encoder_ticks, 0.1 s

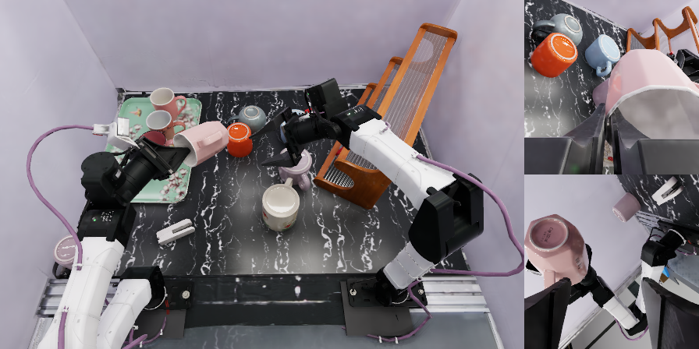R joints 28 95 83 -36 -44 86, 295 18 258, 10 83 -55, -58 -40 -71, 68. L joints 1 42 37 -2 28 -41, 280 208 275, 88 -46 -11, -25 -66 71, 5. Camera -126 17 852, 51 0 -86, -1 -100 -1
2370,3130,2993,1643,1545,3021,68,2054,2530,2464,2025,2369,1577,5

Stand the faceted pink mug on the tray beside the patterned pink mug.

2381,3156,3072,1344,1807,2830,53,2082,2590,2621,1803,2314,1634,0
